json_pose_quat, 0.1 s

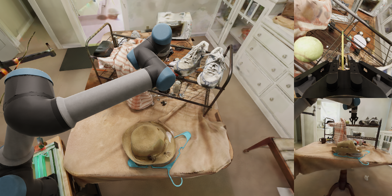R 839 250 344, 34 42 -84, 93 -26 25, 21. Camera 456 -267 849, 29 51 -81, 87 -49 -1
{"arm": {"position": [0.839, 0.250, 0.344], "rotation": [0.060, -0.742, -0.607, -0.277], "gripper": 0.021}}

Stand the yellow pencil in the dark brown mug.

{"arm": {"position": [0.838, 0.253, 0.335], "rotation": [0.061, -0.743, -0.607, -0.275]}}
